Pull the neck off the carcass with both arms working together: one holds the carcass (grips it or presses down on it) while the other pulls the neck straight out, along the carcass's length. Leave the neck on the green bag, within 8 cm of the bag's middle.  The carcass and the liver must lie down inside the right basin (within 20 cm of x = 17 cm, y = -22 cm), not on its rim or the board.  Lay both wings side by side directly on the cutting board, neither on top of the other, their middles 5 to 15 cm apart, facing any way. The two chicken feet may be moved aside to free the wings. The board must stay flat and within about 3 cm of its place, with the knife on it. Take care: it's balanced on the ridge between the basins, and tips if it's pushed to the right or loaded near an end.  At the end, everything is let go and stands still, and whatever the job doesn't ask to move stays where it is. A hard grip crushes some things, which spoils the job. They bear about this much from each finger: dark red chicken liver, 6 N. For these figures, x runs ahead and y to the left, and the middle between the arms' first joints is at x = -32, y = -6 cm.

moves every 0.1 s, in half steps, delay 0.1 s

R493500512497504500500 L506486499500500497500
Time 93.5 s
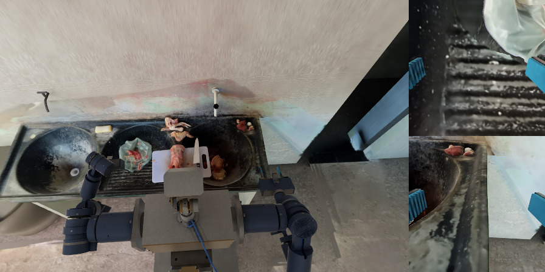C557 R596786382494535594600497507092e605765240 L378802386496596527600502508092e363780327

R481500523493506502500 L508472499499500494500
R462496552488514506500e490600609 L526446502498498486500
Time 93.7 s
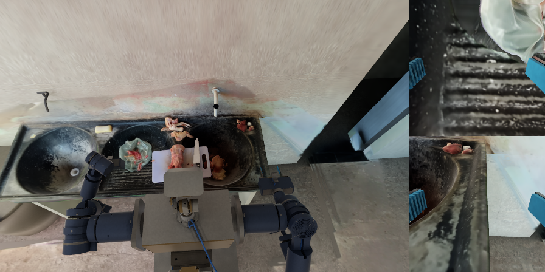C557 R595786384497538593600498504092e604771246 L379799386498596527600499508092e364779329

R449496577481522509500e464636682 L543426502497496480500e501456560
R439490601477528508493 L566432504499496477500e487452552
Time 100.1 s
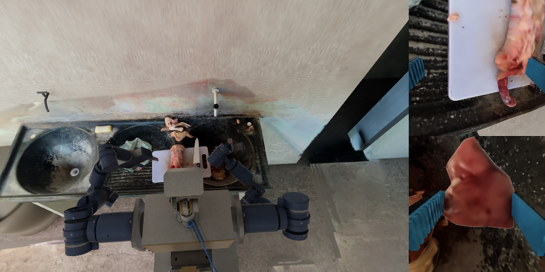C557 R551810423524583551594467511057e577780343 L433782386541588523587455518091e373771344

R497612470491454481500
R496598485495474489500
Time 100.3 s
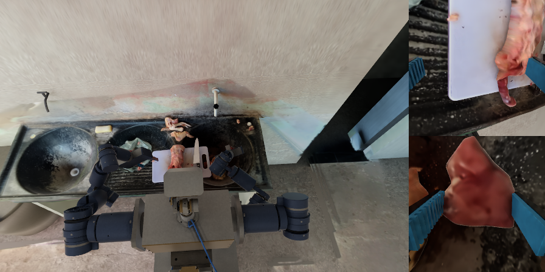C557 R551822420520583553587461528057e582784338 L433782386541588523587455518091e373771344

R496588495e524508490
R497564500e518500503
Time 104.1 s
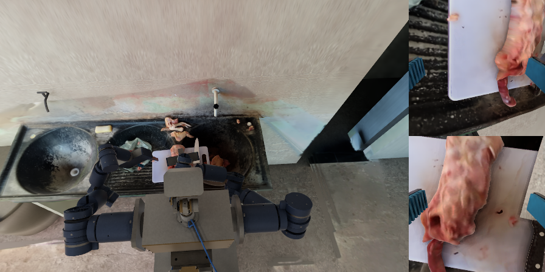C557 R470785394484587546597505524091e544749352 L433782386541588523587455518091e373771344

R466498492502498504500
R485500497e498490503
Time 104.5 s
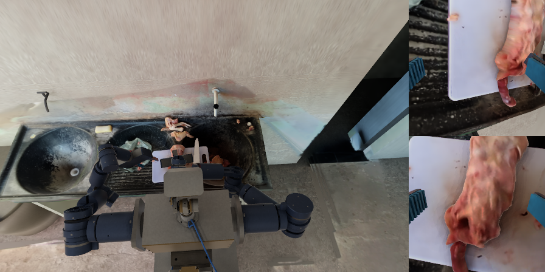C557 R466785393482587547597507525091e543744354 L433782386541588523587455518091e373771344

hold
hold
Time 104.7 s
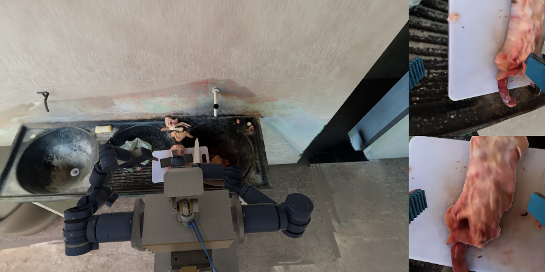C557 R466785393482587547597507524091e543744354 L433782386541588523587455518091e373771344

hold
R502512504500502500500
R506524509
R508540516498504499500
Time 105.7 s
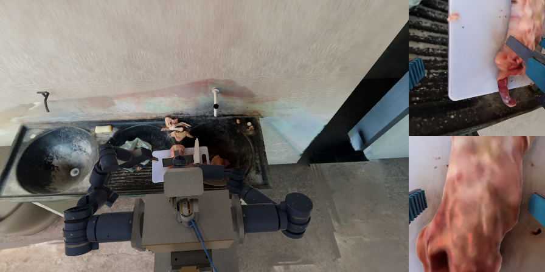C557 R466798399484587547598507521091e545749353 L433782386541588523587455518091e373771344

R500504500501500498460
R500502500500500500460
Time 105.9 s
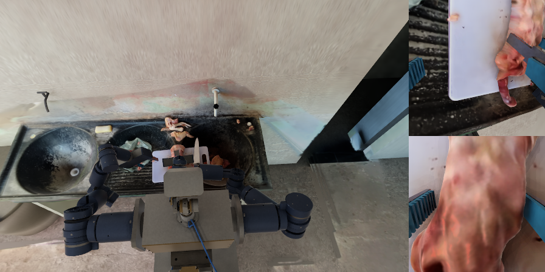C557 R467798400484587547598507521072e545749353 L433782386541588523587455518091e373771344

R500500500500500500460
R500500500500500500460
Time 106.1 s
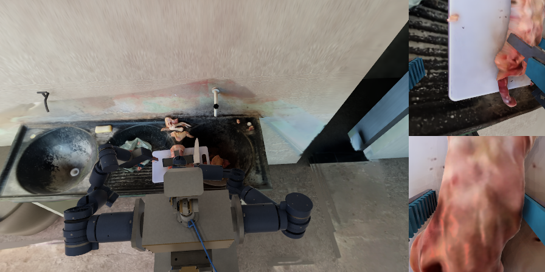C557 R467798400484587547598507521072e545749353 L433782386541588523587455518091e373771344

R500500500500500500460
R504484501 L512498497498498499500
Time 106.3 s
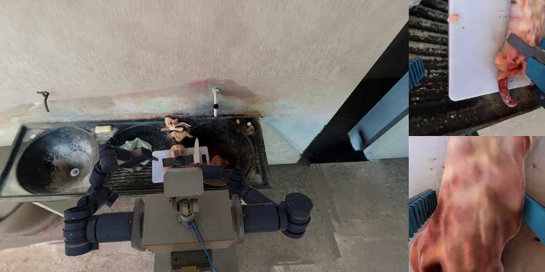C557 R467798400484587547598507521072e545749353 L433782386541588523587455518091e374771345

R506470502 L524496495497496498500
R510468517493500517490 L550490492494492495487
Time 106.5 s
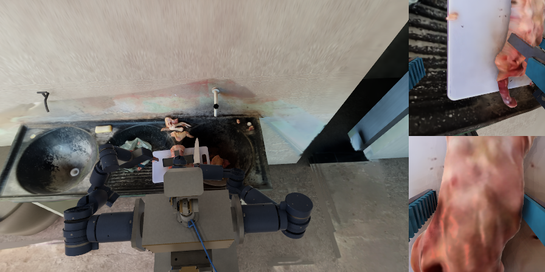C557 R467796399485587547598506520071e546749354 L435781385541588522587454519091e376770345

R512468531488502533490 L572486486489488495487e530482527
R517476545484502543490 L582484483488488493486e533476529
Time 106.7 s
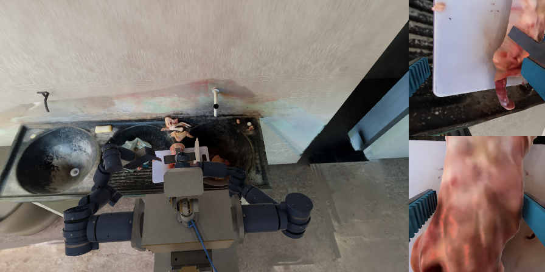C557 R468792403474586543596519520071e552751357 L443780384542588520585454526080e379769348

R520486551480502547490 L583484484489488495488
R519494541484504535490 L582482486490486493486
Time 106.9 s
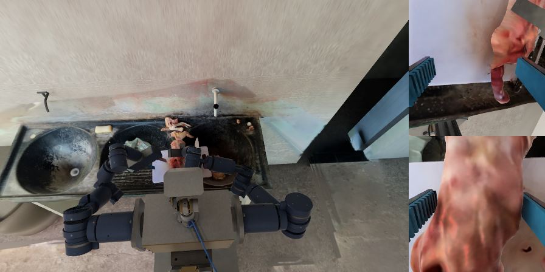C557 R470790408458583537591538517071e560755360 L452778382543588518582453533070e385767351

R510496524489502522490 L579482486490488493489
R503498510496500509490 L555488488494492495493e528484516
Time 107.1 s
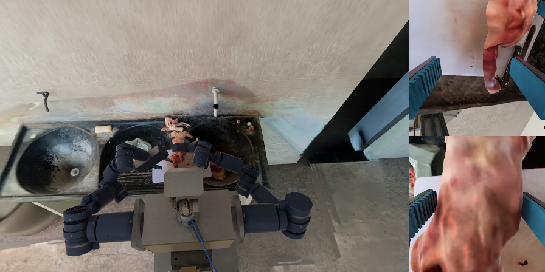C557 R471789411451581533587547515071e565758361 L460777381545588517579453539060e391766352

L533494492495494496495e506484512
L514498498
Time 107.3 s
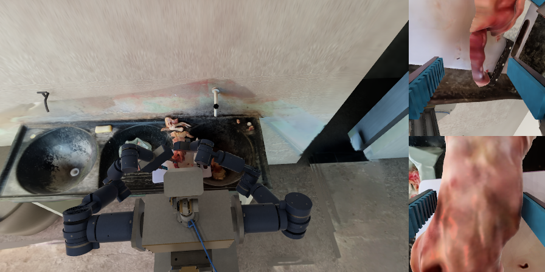C557 R471789411451580533587548514071e566758361 L464776380545588517577452542056e393764353

L506498499
hold
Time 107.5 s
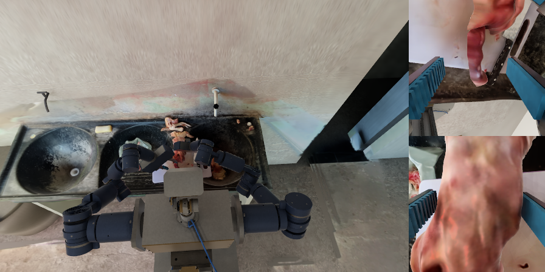C557 R471789411451580533587548514071e566758361 L464776380545588516577452542056e393764354

hold
hold
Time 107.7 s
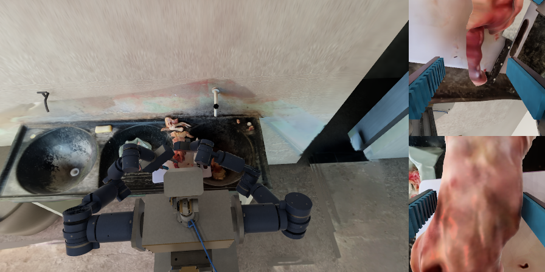C557 R471789411451580534587548514071e566758361 L464776380545588516577452542056e393764354

hold
L504510501
L506518502498498499500
L514534505496494499500
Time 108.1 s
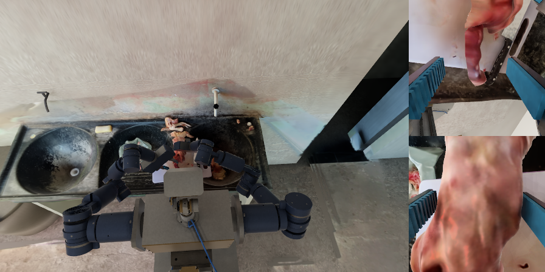C557 R471789411451580534587548514071e566758361 L466777380546587516576452543056e393765353

L521548508496490499500
L520546507498494499500
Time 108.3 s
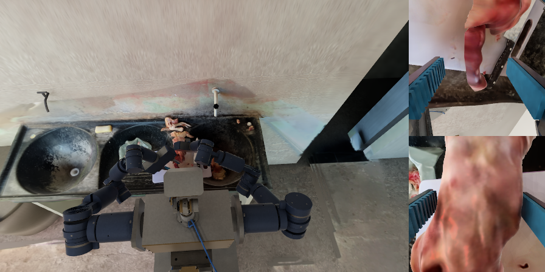C557 R471789411451580534587548514071e566758361 L468782381545588516575453546056e393767351

L518540506
L514530505e517522480
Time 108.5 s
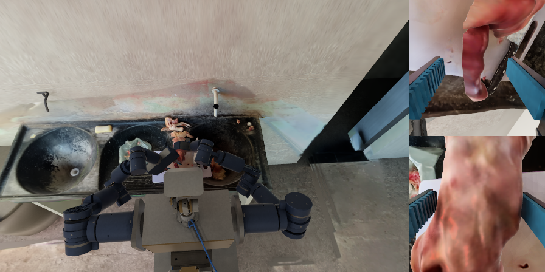C557 R471789411451580534587548514071e566758361 L470786381546587517574452547056e394770349

L510522503e521520481
L507510500498500499460
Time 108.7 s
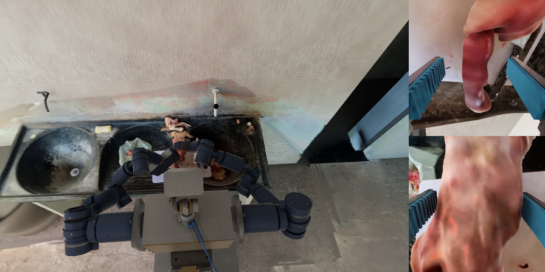C557 R471789411451580534587548514071e566758361 L471789382545588517574453547056e395772347

L502502501500500500460
L500500500500500500463
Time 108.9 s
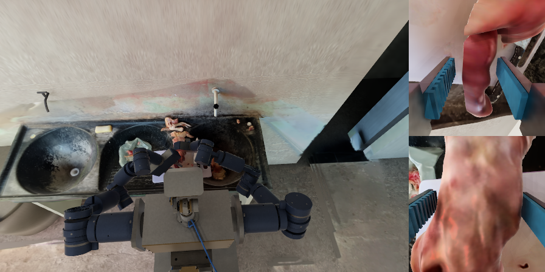C557 R471789411451580534587548514070e566758361 L471789382545588517574453547029e396772347

L500500500500500500479
L500500500500500500485
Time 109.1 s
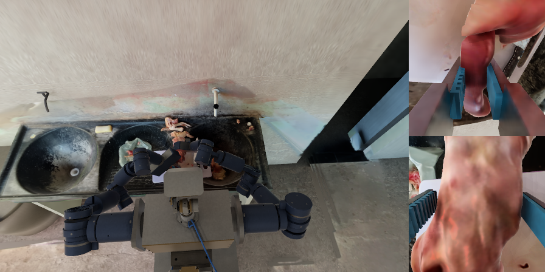C557 R471789411451580534587548514070e566758361 L471789382545588517574453547016e396772347

L500500500500500500485
L500500500500500500485
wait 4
L499500492
L499498482
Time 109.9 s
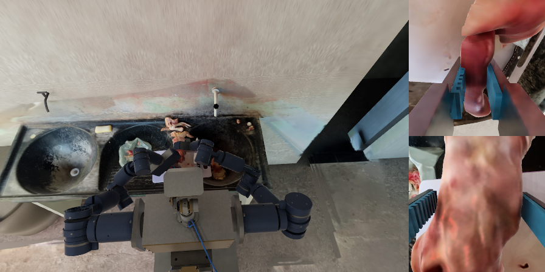C557 R471789411450580533587548514070e566758361 L471789382545587517574452547016e396772347

L499496477
L500496473e523514485
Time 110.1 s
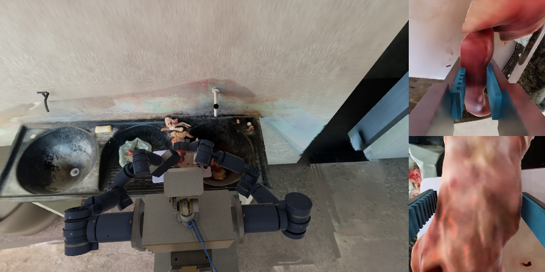C557 R471789410450580533587548515070e566759361 L471789379545587517574452548015e397774346

L486496478e518514486
L474496481500500503490
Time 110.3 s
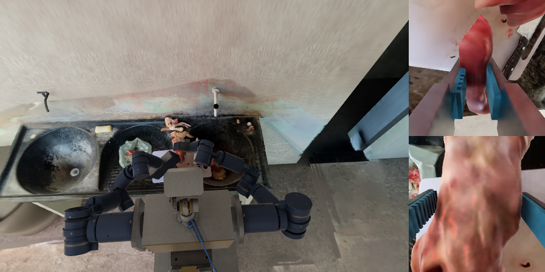C557 R471790411450580533587548515070e566759361 L470788376546587516574452547015e398775344

R514500501501498498490 L443494490500502507490
R529500501 L415496498500504510490
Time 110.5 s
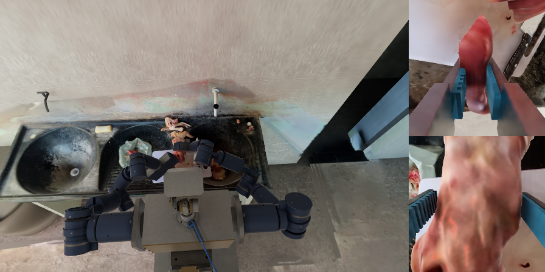C557 R472789411450580533587547516070e567759361 L465788375544589516575454547015e396775344

R559500504505494494490 L394496510502506511490
R586500504507490490490 L380496519502506511490
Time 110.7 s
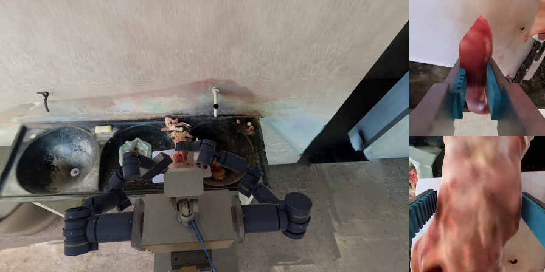C557 R478789411451581534587545519070e572760362 L453787376540590515579457545015e390774344

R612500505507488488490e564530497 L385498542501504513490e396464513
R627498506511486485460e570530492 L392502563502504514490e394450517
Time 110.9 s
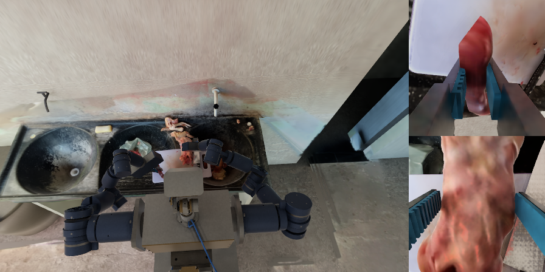C557 R489788412453582534588540525043e579763362 L441787379536592515582461543015e380771346

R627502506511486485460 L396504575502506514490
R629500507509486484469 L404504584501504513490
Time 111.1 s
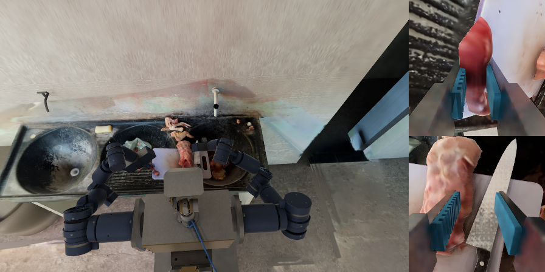C557 R503788412456583535589534532011e587765361 L429788388532594515585465540015e370766347

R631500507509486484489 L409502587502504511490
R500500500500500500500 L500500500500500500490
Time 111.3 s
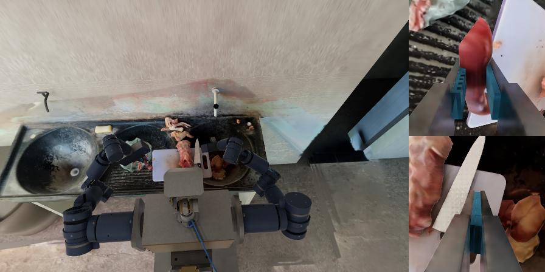C557 R514788413458584535588529536000e593766361 L422789395529595515587468539015e367764348

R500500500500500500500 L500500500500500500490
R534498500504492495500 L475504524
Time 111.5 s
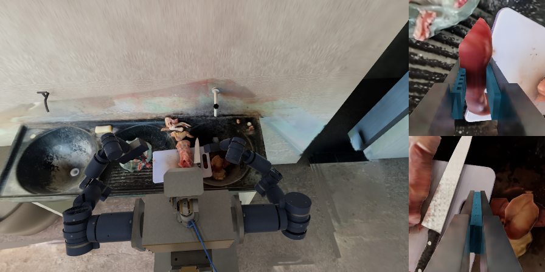C557 R515788412458584535588528538000e596766361 L421789396528595514587468537015e365762349

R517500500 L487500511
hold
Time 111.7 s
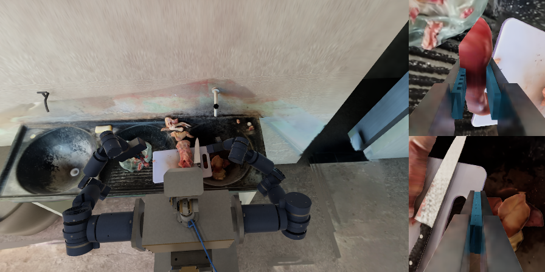C557 R518788413459584535588527538000e598766361 L419789398527595515587469538015e364761349

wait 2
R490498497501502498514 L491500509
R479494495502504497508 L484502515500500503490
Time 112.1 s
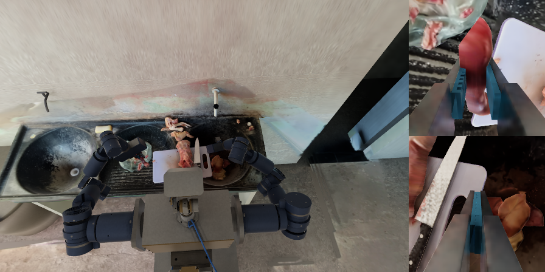C557 R517788412459584536589527538009e596765361 L419789398528595515587469538015e364761349

R455486490503508492515 L465504534501502506490
R436480486504512488516 L448506551501504506490
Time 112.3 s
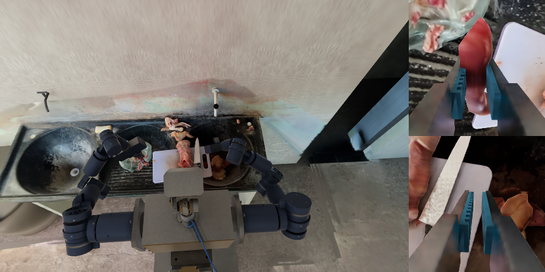C557 R514787412461585537590525536014e593764362 L417789400527595515588470537015e364760349

R419478478506514485525 L438514561501502508490
R413480474506514485521e373470491 L432522567502502511490
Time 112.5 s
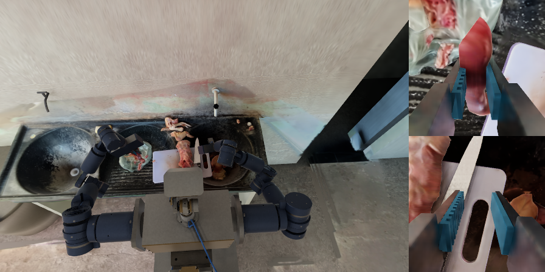C557 R505785409470586541594518530040e580760364 L409791408523596514590473535015e361757350

R413490474506514485527e375474478 L451544546500502507490
R414500472506516485522 L474562526
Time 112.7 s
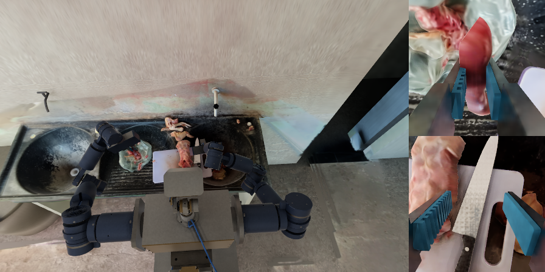C557 R495784407478587544596512524062e567757362 L403795414520597515591475535015e360755350

R418506470506512485524 L489566509
R426508473505512486518 L497564500
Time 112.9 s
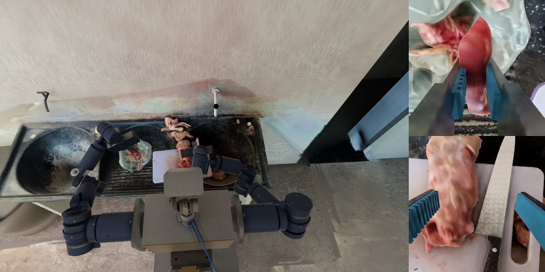C557 R487785404486587547598505519082e556753359 L402802415521597515591475535015e359757349

R447506481503508490510 L501550498
R470504490502504494506 L501534498
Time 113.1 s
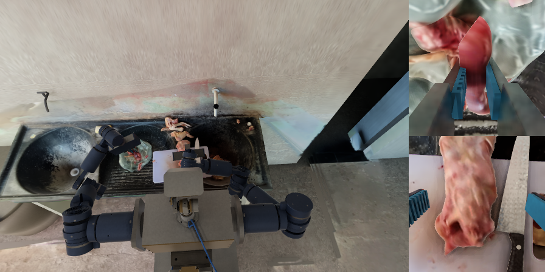C557 R481786402491587549599501516090e549749356 L402808415521597515591475535014e359760347

R485502494 L500526500
R495500496 L500522500
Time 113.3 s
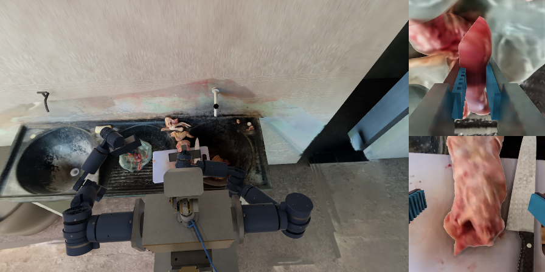C557 R479786401492587549599500515092e547748355 L402810415521597515591475535014e359761346

L498512499
hold
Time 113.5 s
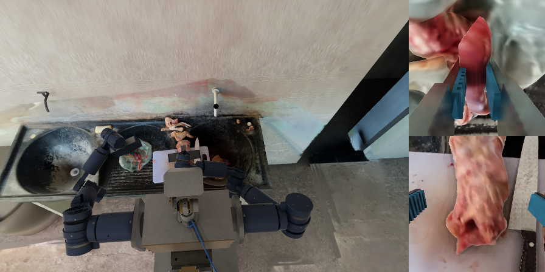C557 R479786401493587549599500515092e546748355 L402812415521597515591475535014e359762346

hold
hold
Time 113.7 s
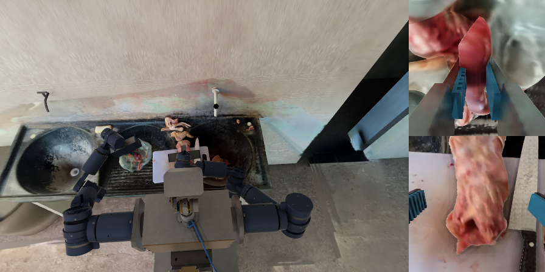C557 R479786401493587549599500515092e546748355 L402812415521597515591475535014e359762346

hold
R501508508500498500500 L500500500500500500518
R502516514500494500500 L500500500500500500518
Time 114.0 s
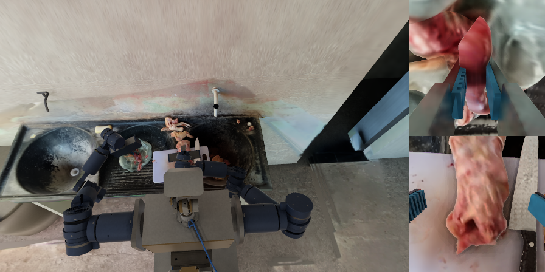C557 R479786401492587549599500516092e547748355 L402812415521597515591475535019e359762346

R502528524497488500489 L502488501500500500509
R502538534496484499489 L500474500
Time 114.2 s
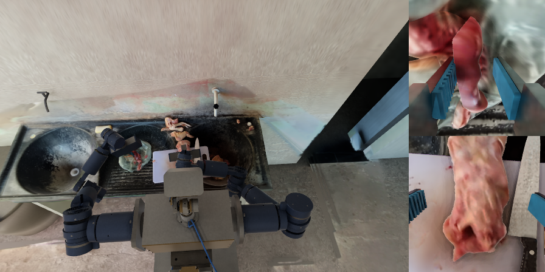C557 R479789404490587549598500520084e549749356 L402811415521597515591475534031e359761346

R502534528497490500500 L500442500
R500526517 L500416503
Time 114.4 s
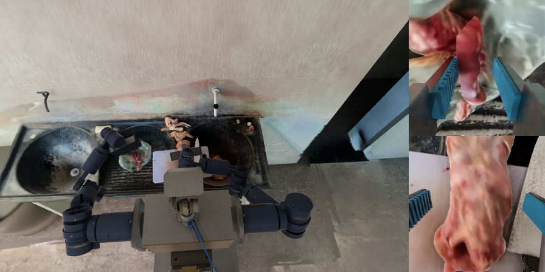C557 R479793408488587547597501524082e551750357 L402806415520597514591476534031e359759348

R499524514 L506408509
R498524513 L512408514
